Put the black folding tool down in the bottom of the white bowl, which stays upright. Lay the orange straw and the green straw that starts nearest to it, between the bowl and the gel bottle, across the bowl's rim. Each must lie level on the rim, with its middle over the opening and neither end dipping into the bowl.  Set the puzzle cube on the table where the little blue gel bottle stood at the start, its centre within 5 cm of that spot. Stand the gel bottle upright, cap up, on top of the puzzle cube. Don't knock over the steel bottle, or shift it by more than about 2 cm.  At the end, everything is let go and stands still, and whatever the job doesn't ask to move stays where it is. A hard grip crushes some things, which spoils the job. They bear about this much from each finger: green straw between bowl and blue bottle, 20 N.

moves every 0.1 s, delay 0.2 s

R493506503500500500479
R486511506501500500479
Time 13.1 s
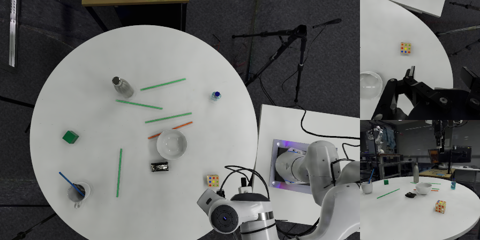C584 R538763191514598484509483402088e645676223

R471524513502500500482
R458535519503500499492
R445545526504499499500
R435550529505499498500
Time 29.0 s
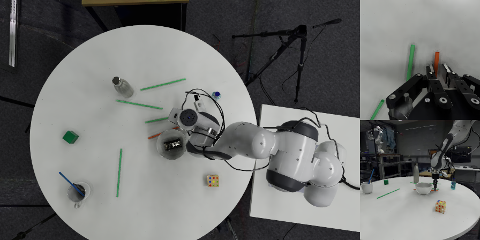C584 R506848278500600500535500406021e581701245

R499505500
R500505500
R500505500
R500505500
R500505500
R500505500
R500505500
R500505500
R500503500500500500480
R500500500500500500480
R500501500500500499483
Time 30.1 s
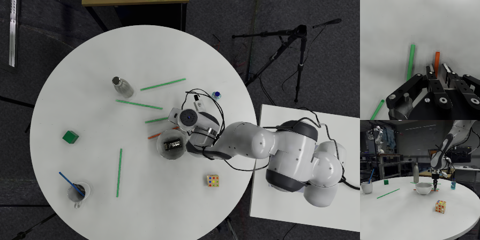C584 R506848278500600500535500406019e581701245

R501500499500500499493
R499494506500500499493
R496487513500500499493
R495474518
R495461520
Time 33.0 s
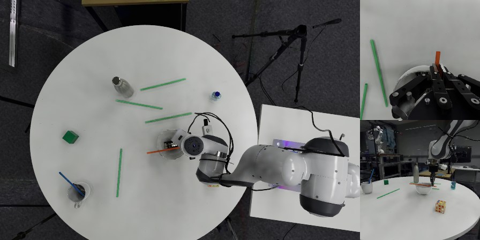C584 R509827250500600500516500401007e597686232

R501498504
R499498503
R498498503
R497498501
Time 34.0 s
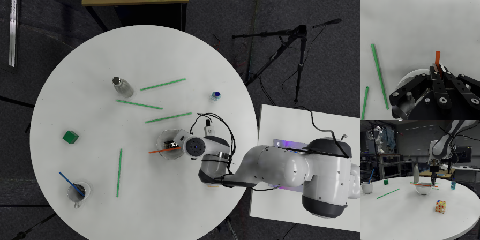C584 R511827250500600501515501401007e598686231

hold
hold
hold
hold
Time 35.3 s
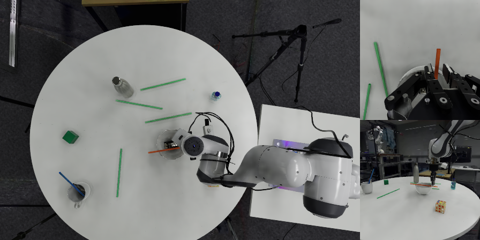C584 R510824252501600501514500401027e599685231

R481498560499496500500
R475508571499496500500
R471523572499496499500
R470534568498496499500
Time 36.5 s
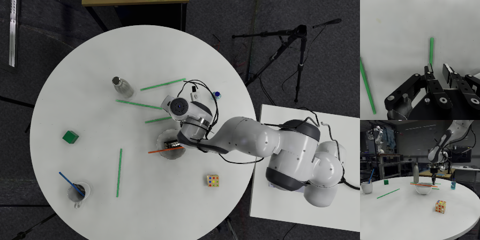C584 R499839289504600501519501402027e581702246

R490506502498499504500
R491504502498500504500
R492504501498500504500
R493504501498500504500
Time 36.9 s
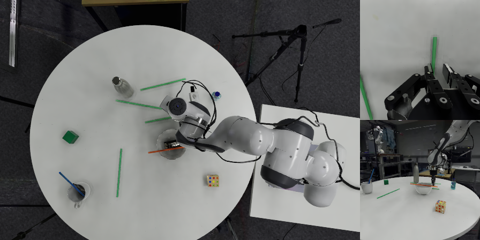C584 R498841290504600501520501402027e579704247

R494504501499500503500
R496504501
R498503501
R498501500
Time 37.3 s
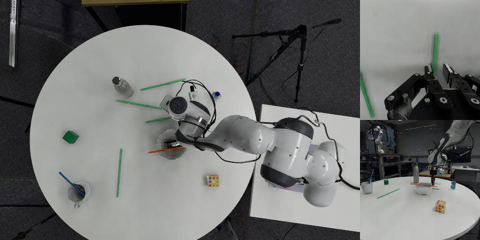C584 R497842290501600500519500402027e579705248

hold
hold
hold
hold
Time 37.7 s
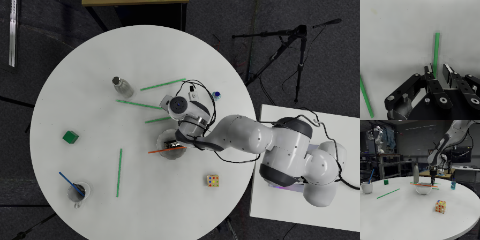C584 R496843290500600500520500402027e578705248

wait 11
R501503499500499500494
R501506499500499500494
R501508499
R501510499
R501512499
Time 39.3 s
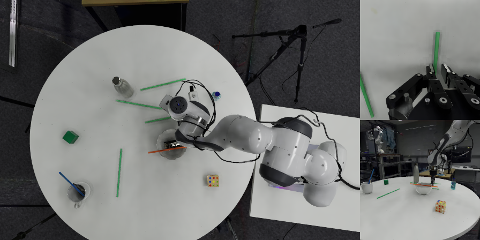C584 R496843290501600500520500402020e578705248

R499511499
R498511500
R498510500
R497509500
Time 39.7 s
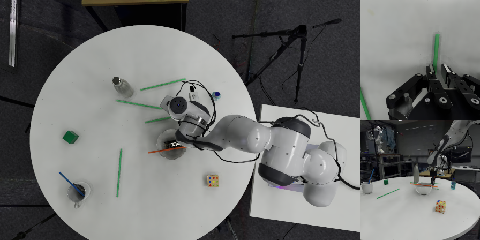C584 R497845290502600500520499402021e577706248

R497508500
R496506500
R496505500
R496504500
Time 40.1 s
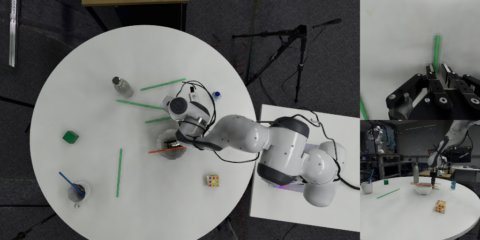C584 R497847290502600500520500402021e577707249

R496503500
R496503500
R497503500
R498503500
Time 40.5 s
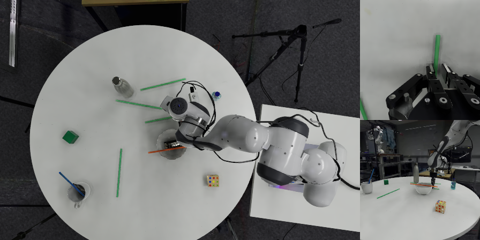C584 R497847290501600500520500402021e577707249

R499501501
R499500501
hold
hold
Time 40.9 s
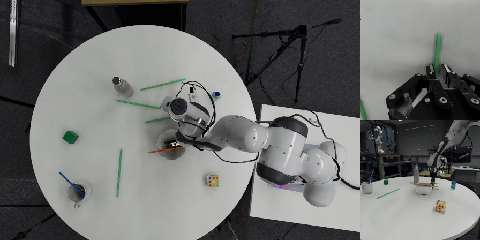C584 R496848290500600500521500402021e576708249

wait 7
R500500499500500500488
R500500499500500500488
R500500500500500500491
hold
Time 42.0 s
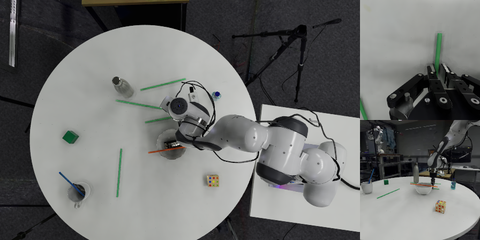C584 R496848290500600500521500402008e576708249

R500487500
R500474500
R502454497
R505437493
R510431480
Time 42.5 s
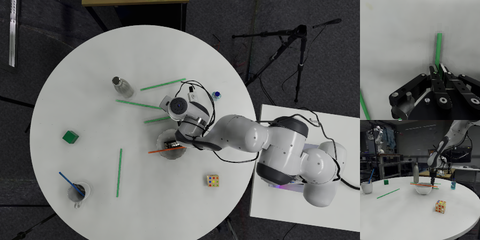C584 R495846290499600500521501402008e577707248

R515432468500501498500
R521448450500503497500
R526464436501505497500
R528481434501506497500
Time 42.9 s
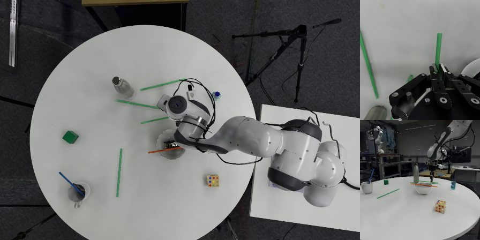C584 R493829287498600499521500402008e584699245

R529491437502506497500
R526499451503505497500
R522504463503504498500
R518509477503504499500
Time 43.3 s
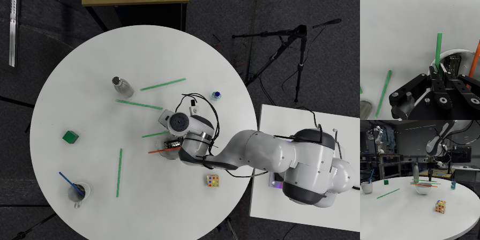C584 R496823268500600498519498402008e589692238

R515512487503503500500
R512508495503503500500
R510504498503503500500
R507501499503503500500
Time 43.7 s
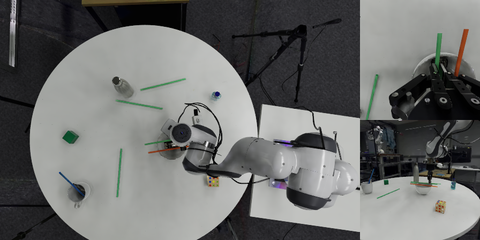C584 R499826260500600498517498402008e590691235

R506500499503502500500
R506499499503502500500
R506500499503502500500
R506499499503502500500
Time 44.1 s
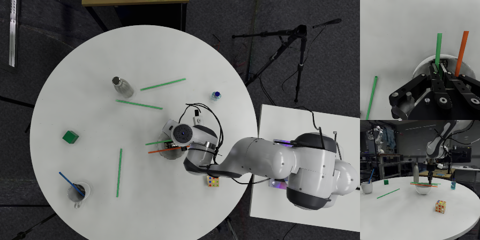C584 R500827260500600498517498401008e590691235

R506498499
R505498500
R504498501
R502498502
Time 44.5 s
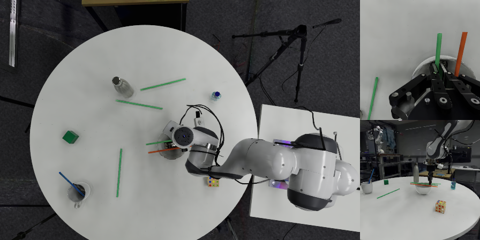C584 R501827259500600500515500401008e591691234

R500498502
R499499501
hold
hold
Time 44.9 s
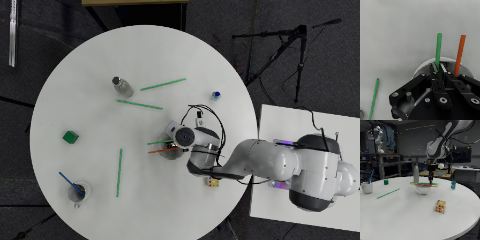C584 R502827260500600501515501401008e592690234

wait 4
R499500501500500499540
R499500501500500499540
R502495505500500499538
R505490508500500499528
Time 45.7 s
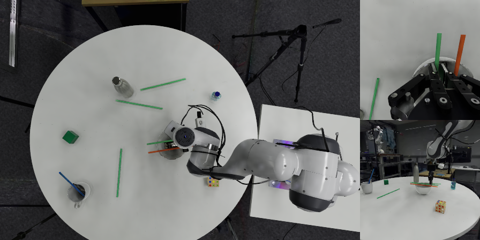C584 R502827259500600501515501401017e592690234

R513485519500501499519
R522482527499502499509
R537480542499504499500
R549480553498505499500
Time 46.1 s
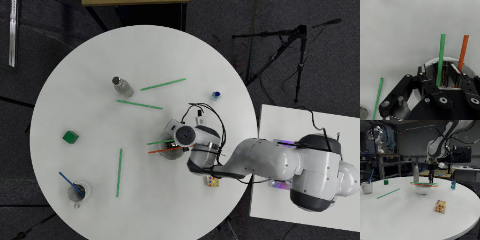C584 R502825263500600502514502401050e593689235

R558481561498505499500
R561483563497505499500
R562484562497505499500
R560486560497505500500
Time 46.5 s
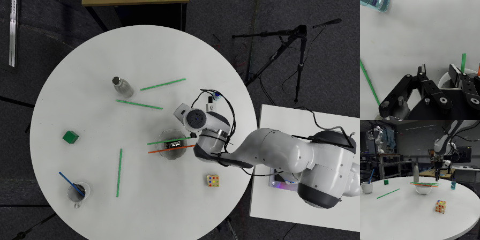C584 R513820280500600503506503400050e600686237

R556487556497505500500
R553488552497505500500
R544490542497504500500
R537492534496502500500
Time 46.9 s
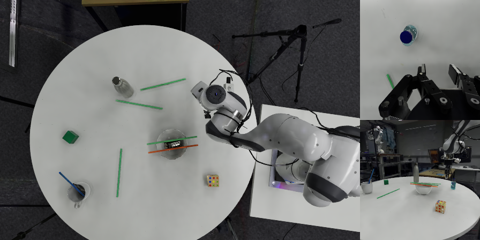C584 R530816301500600503498503400050e607683241

R526494521496501500500
R518495513496500501500
R509496504496499501500
R504497499496499501500
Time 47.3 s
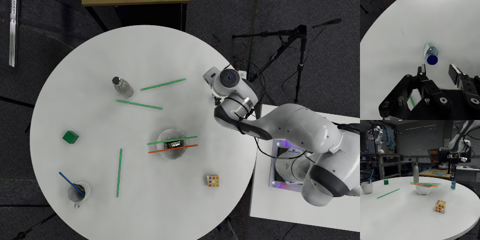C584 R541814313501600503494503400050e610682243

R502498496497498501500
R501498495497498501500
R501498496497498501500
R501498496497498501500
R501498496497499501500
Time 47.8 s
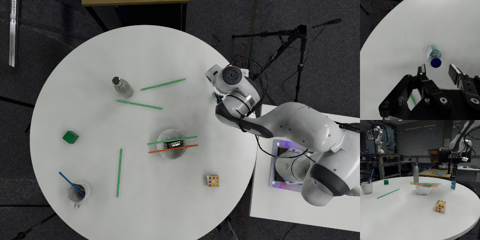C584 R543814314501600503494503400050e611682243

R501498497
R501499498
hold
hold
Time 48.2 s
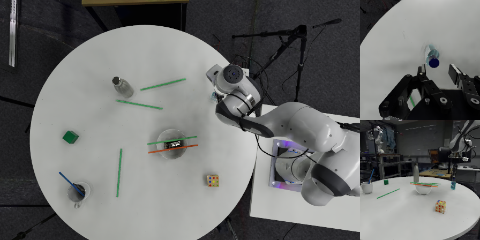C584 R543813314500600500495501400050e611682243

hold
hold
hold
R500510501
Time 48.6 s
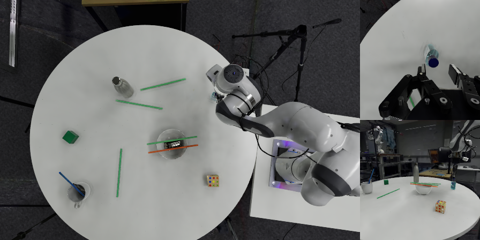C584 R543813313500600500495500400050e612682244

R501519502
R500527503
R499533505
R497532506
R496529507
R496520507
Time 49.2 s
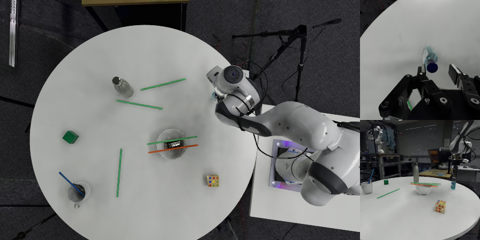C584 R544819312500600498494498400050e610683245

R496513507
R496507507
R495505507
R495504507
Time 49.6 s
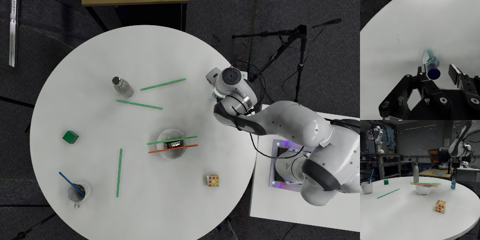C584 R544824312501600498494498400050e606685246

R495504507
R496504506
R497504504
R498503503
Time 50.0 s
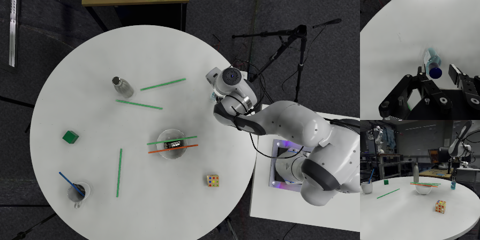C584 R544824313500600500494500400050e606685247

R498501502
hold
hold
hold
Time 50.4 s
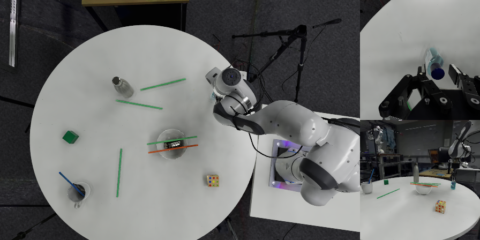C584 R543825314500600500494500400050e605686247

hold
hold
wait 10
R501500499499500499460
R501500499500500499460
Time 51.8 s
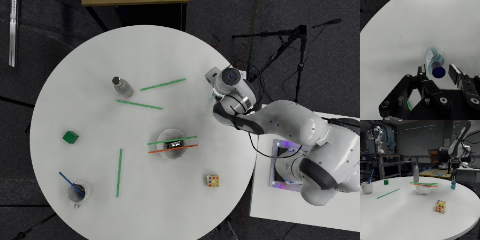C584 R543825314500600500494500400050e605686247

R500499500500500500460
R500499500500500500465
R500499500500500500475
R500499500500500500476
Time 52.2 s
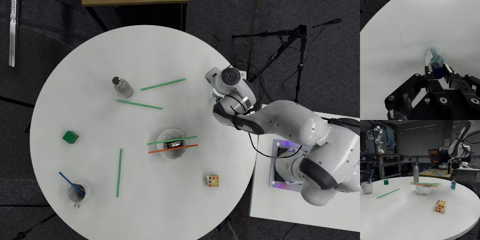C584 R543825314500600500494500400024e605686247

R506494500500500500476
R513489500500500500476
R529488499
R545487498
R553491496
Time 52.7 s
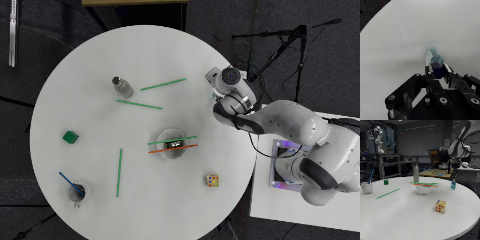C584 R544825314501600499494500400024e606685247

R554494494
R542499494
R530503494503498501490
R518503496503498501490
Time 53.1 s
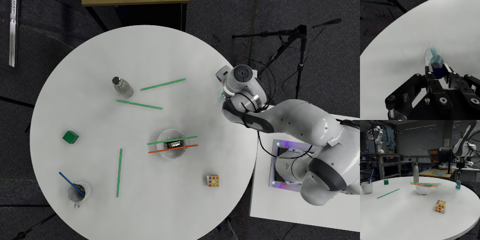C584 R558824314501600497493497400024e611683246

R510502498503498501490
R506499500503499501490
R506499500503499501490
R506499500503499501490
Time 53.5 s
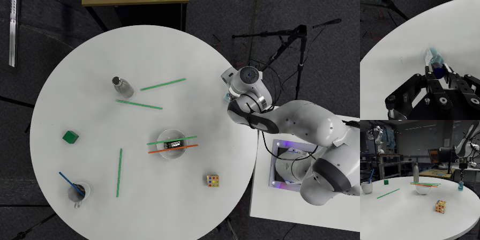C584 R561825313501600497494497400024e614682245

R506499500503499501490
R506499500
R505499500
R503498500
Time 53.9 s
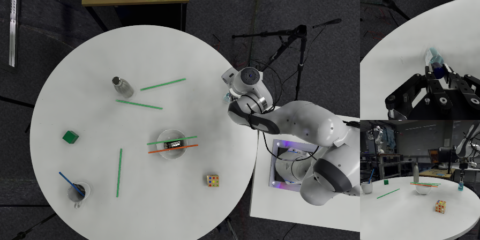C584 R562825313501600499495499400024e614682245

R501498501
R499498501
R498499501
R498499501
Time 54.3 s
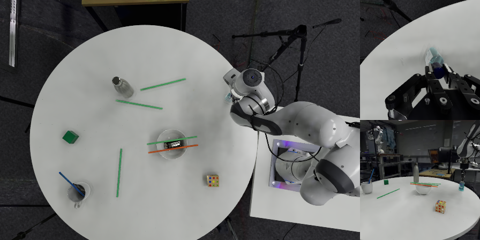C584 R563825313500600500495500400024e615681244

hold
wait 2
R499500501500500500540
R499500501500500500540
R499500501500500500540
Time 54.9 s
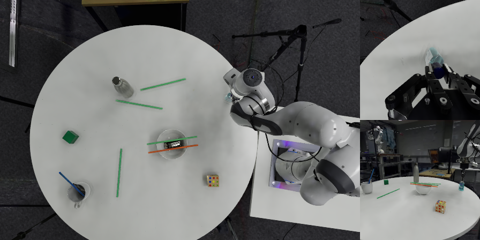C584 R563824313500600500495500400025e616681244

R499500501500500500540
R499493498500500500536
R499485495500500500526
R498480487500501500516
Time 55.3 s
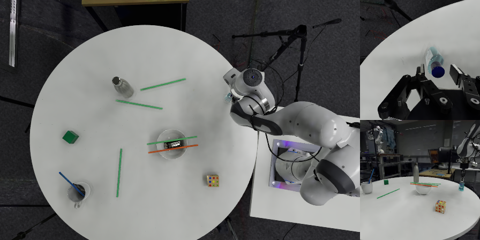C584 R562824313500600500495500400059e616681244

R497477479499501499507
R495479462
R493483448
R490490429498500499500
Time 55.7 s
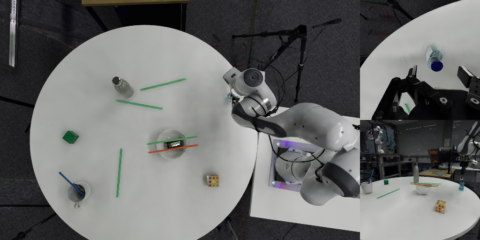C584 R561818311500600502495502400080e620679241

R489496416498499500500
R489502408
R489506405499499500500
R489509407
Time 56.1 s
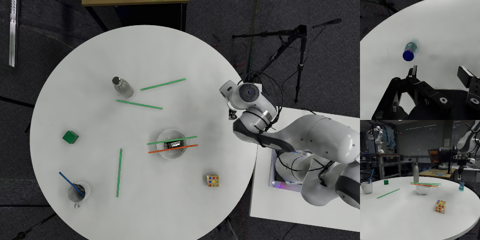C584 R556816291500600500496500400080e626677234

R488512409500499500500
R488513410
R488514411
R487514411499500501500
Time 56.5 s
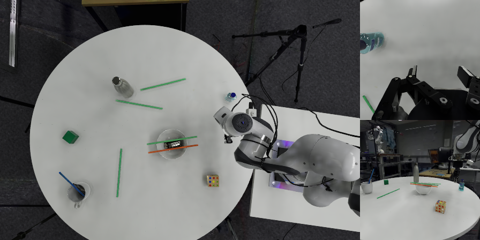C584 R551818268501600501498501400080e630676229

R487514411
R486515411499500501500
R486516412
R486518417
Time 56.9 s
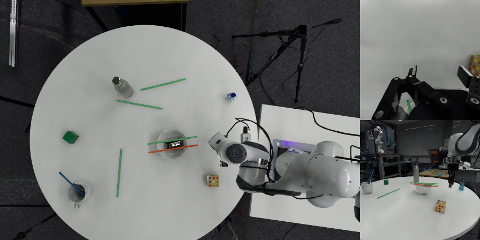C584 R546821242500600502501502400080e629676225

R487518423498501499500
R487517436497501498500
R488515446497501498500
R490513462497502498500
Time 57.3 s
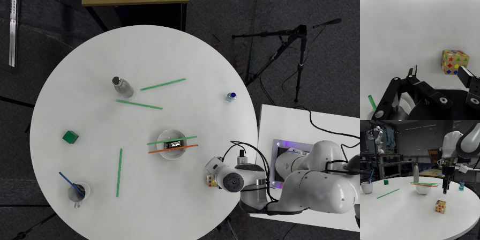C584 R542824219499600502502502400080e625677221

R493512472498502498500
R496510482498502498500
R498508488
R499507491
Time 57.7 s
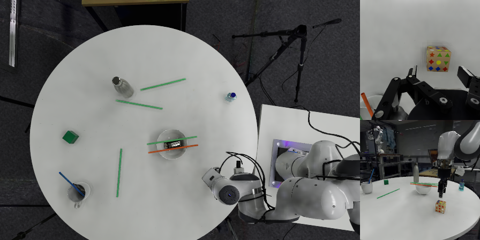C584 R539826209499600501503501400080e620678220

R500506492
R500506493
R501506493
R500506493
R500504494
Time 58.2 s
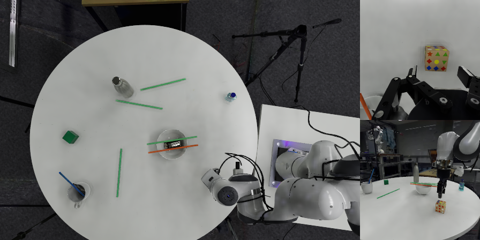C584 R539826208500600501502501400080e619678220

R500502497
R500501499
hold
hold
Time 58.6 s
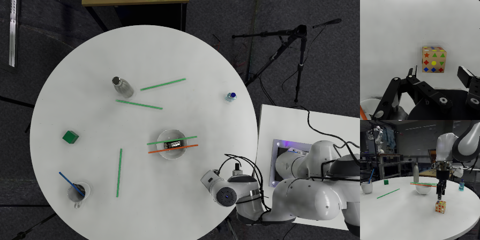C584 R539828206501600500501500400080e617679220

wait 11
R501510501
R501521502
R502532502
R502540502
